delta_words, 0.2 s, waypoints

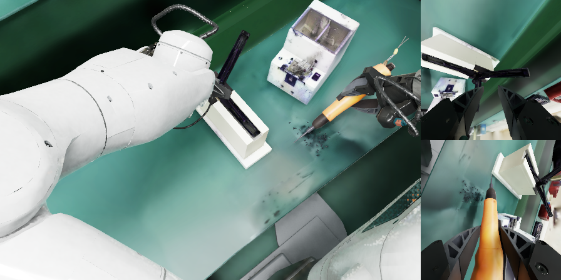R 306 736 412, -55 78 30, -69 -63 36, 34. L -29 667 410, 7 87 50, -93 -13 34, 38. Camera 860, 0 92 39, 100 0 0

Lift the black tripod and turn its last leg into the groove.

R down 15 near 40 tipnear 10 cw 6 tipleft 2 close 34 L left 1 down 1 tipaway 0 open 1
